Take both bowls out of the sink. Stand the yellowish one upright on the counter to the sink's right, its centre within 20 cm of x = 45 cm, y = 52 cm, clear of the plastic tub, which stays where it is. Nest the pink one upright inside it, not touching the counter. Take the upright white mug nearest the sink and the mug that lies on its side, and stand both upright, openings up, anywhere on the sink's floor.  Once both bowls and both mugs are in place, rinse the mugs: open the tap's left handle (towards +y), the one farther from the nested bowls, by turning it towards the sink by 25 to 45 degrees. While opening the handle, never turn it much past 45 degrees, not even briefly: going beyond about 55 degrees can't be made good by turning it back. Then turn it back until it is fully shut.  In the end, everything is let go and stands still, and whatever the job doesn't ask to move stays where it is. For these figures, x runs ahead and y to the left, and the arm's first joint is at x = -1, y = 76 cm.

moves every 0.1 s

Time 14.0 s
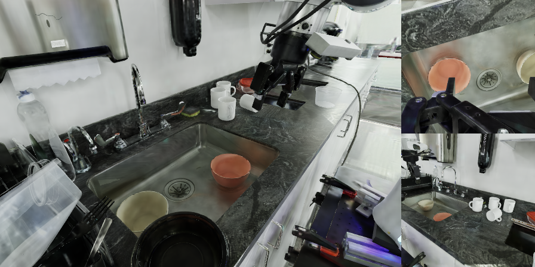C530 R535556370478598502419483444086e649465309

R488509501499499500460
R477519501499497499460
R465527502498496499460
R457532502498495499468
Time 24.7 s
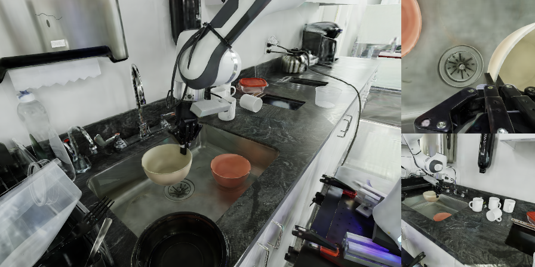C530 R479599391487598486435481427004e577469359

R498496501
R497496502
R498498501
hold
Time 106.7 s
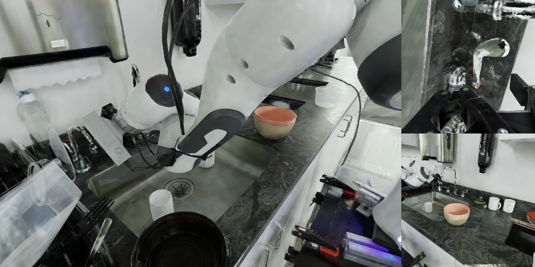C530 R425580394438556555447418523050e549500311

R537483475497499499500
R525495487497499499500
R516499496
R511499499
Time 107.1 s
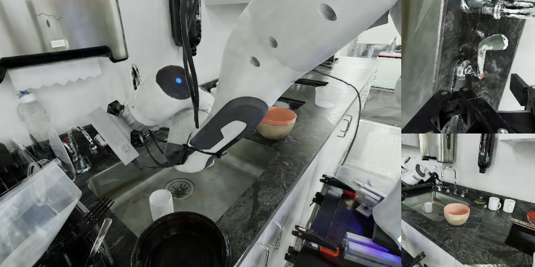C530 R431578389439557555446419524050e554495307

R507497498
R505496497
R503496496
R501498495
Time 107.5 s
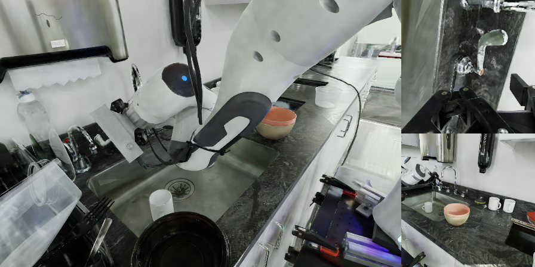C530 R433577390438557554446419524050e554493307

R500500495
R499502496
R499503498
R499502500
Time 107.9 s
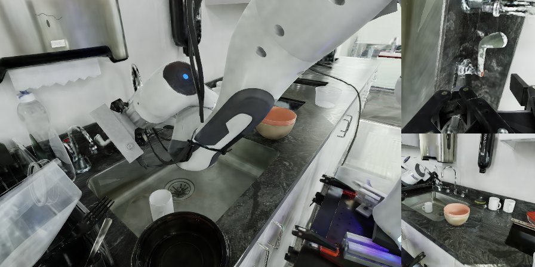C530 R433577388438558553446419525050e555492307

R499501501
R499500502
R499500502
R499500502
R499500502
R499500502
R499500502
R499500502
R499500502
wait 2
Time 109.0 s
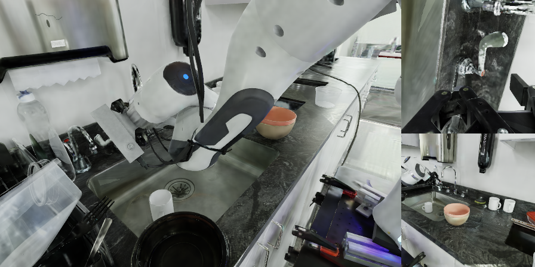C530 R433577389438558553446419525050e555492308

hold
hold
hold
hold
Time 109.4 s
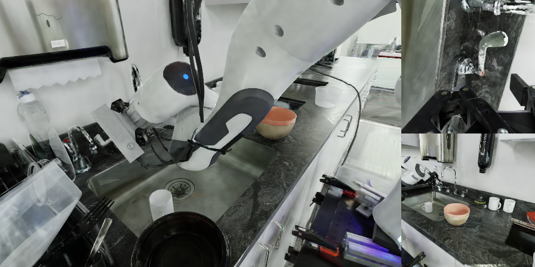C530 R433577389438558553446419525050e555492308

hold
hold
hold
hold
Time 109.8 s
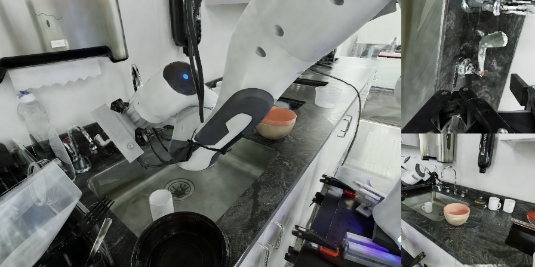C530 R433577389438558553446419525050e555492308

hold
hold
hold
hold
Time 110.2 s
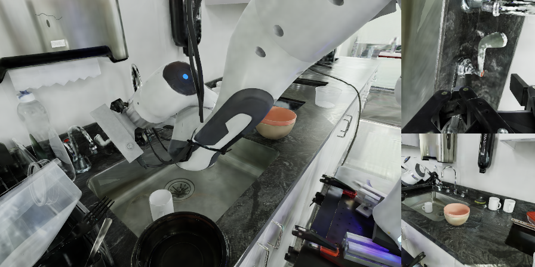C530 R433577389438558553446419525050e555492308

done
